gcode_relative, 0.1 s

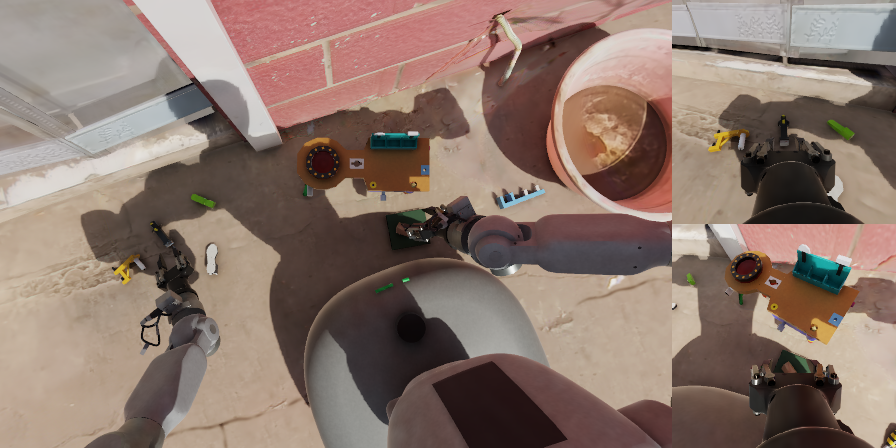R 319 -106 132, 31 24 -92, 26 -95 -16, 66. L 441 533 54, 74 26 -62, 33 -94 0, 38. Camera 312 99 1142, 5 -2 -100, -32 -95 0

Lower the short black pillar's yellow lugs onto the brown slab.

T1 G91 G1 X-0.1 Y-0.1 Z-0.3 A0.0 B0.0 C0.0 S66.2
T2 G91 G1 X0.0 Y0.0 Z0.0 A0.0 B0.0 C0.0 S36.8
